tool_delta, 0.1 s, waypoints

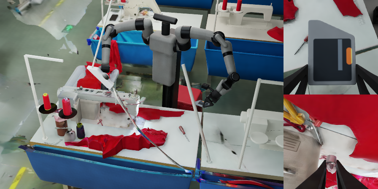R -274 1534 2047, -6 85 -53, 98 14 11, 14. L 424 1406 1854, -54 83 13, 47 16 87, 68. Camera 1600, 0 58 81, 100 0 0

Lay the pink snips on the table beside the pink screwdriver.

R500498494500500500486 L500500500500500500459
